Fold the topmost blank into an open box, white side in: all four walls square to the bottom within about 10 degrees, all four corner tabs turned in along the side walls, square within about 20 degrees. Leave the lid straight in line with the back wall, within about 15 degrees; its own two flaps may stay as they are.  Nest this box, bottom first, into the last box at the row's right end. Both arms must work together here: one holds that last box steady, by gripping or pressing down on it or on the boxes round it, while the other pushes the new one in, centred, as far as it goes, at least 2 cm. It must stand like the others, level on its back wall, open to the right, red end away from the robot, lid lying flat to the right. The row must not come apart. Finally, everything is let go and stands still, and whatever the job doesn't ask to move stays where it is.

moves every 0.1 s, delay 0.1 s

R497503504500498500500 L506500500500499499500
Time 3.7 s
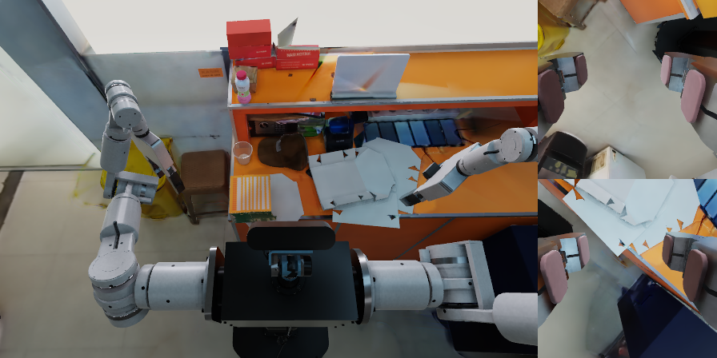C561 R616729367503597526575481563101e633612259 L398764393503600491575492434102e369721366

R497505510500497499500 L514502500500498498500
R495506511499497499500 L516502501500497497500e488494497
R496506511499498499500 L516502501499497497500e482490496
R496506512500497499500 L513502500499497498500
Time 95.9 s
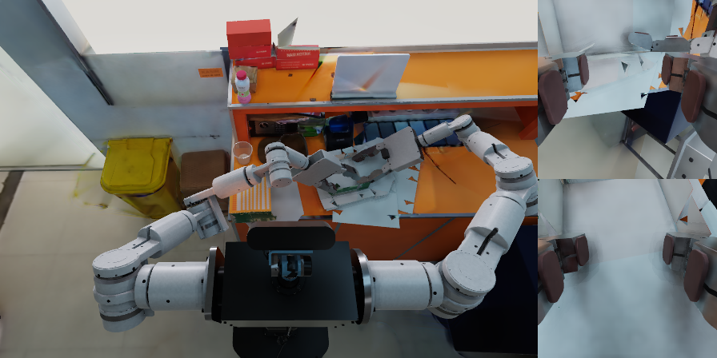C561 R595807429433575496496501600101e666689359 L573784403564575513574434515102e434741361

L502500500
L503499500
L502499501
L501500501e497498503
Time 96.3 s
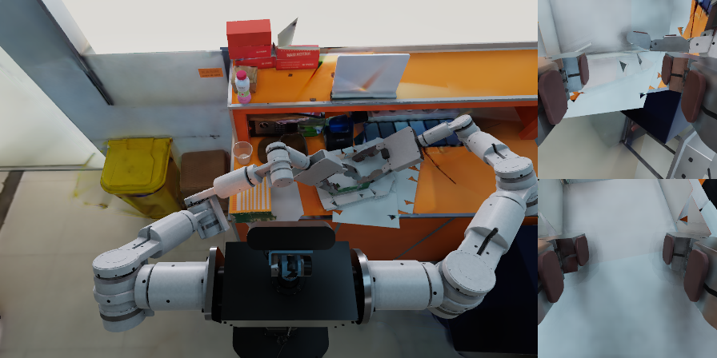C561 R595807429433575496496501600101e666689359 L574784403564575513574434515102e434740361

hold
hold
hold
hold
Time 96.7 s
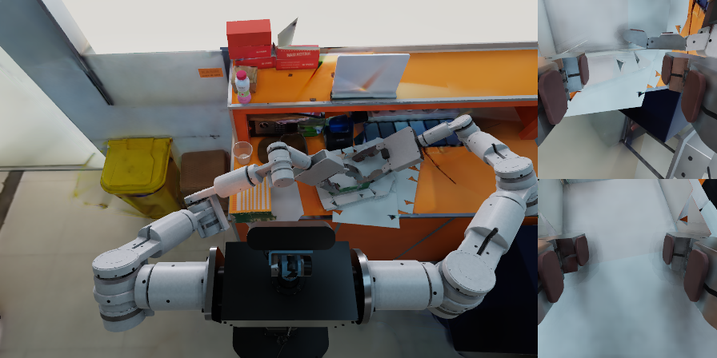C561 R595807429434575496496501600101e666689359 L575783402565575513574434515102e434740361

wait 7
L494500500
L488500500
L486501500
L491501500
L491504500
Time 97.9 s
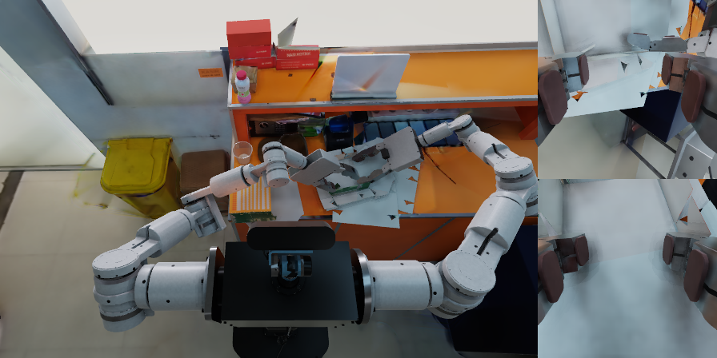C561 R595807429434575496496501600101e666689359 L570783403565575514574434514102e430741362

L489507499
L488508498
L488508498
L488508498
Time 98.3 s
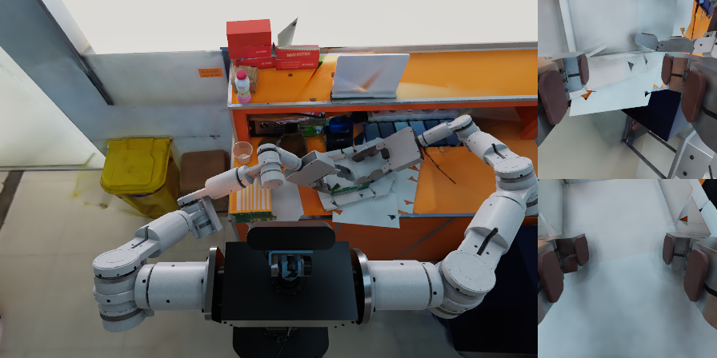C561 R595807429434575496496501600101e666689359 L566785402565575513573434514102e427744361

L488508498e493514492
L491506498e496513492
L499508499
L504512500
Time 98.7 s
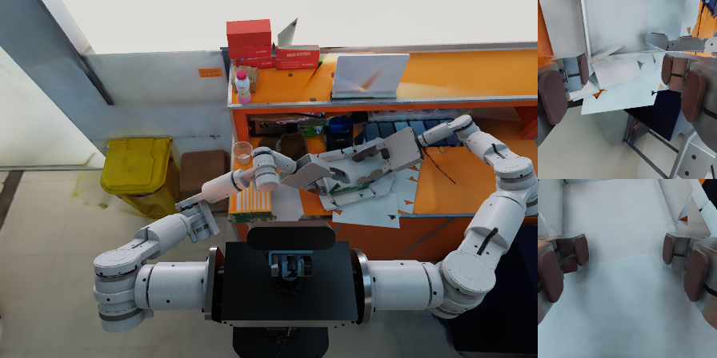C561 R595807429434575496496501600101e666689359 L563788401565575513574434514102e425748359

L506514501
L506513501
L503507500
L506499500e508502496
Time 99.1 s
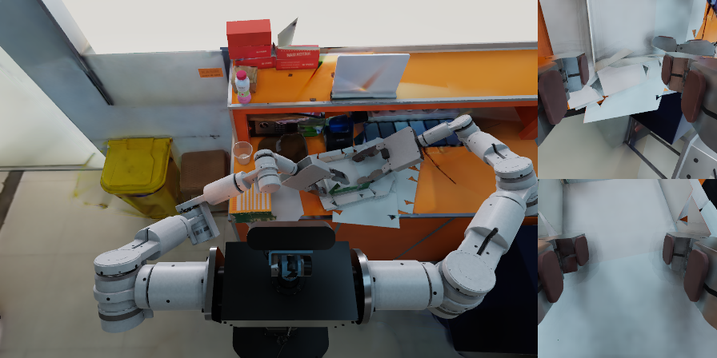C561 R595807429434575496496501600101e666689359 L564794402564575513574434515102e426749358

L510494502e513498497
L512492502
L509494501
L509495501
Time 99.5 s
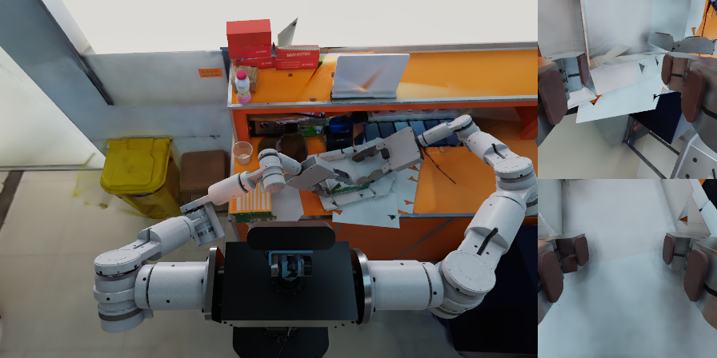C561 R595807429434575496496501600101e666689359 L568793402564575513574434515102e429749357

L510496502
L509492502501500498500
L508489501
L508490500500500497500
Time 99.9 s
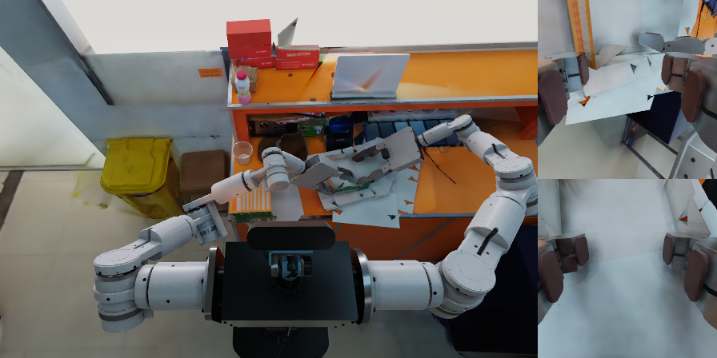C561 R595807429434575496496501600101e666689359 L572789402566574513573433514102e432747357

L506492501
L504493501500500499500e497495504
L506489501501500498500e498493506
L505488502
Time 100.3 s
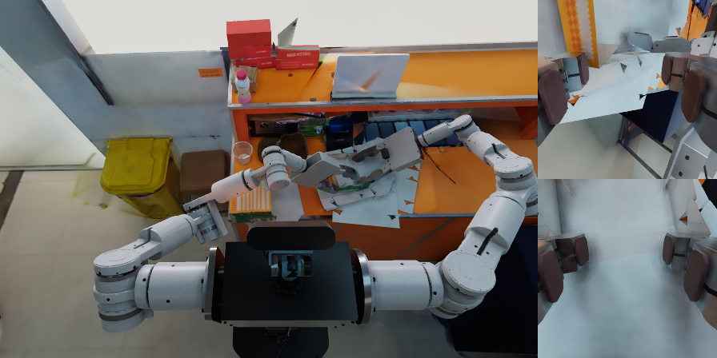C561 R595807429434575496496501600101e666689359 L575785403568572514570430514102e432746358

L505488501500500498500
L504491501
L505493502501500498500
L508490502501500497500
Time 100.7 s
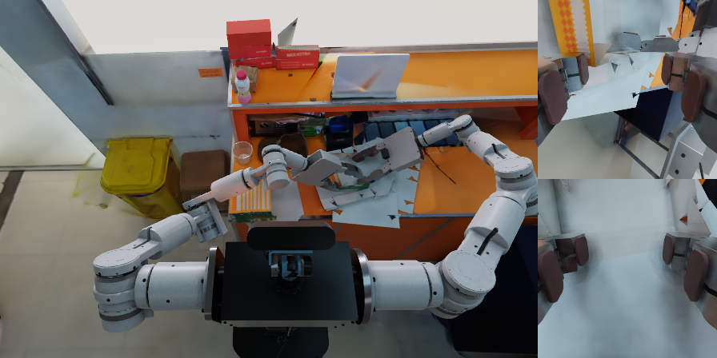C561 R595807429434575496496501600101e666689359 L576782404570570514569429514102e432745359

L509489501
L508490501500500498500e500494504
L509490501501500497500e497496504
L508491502501501497500
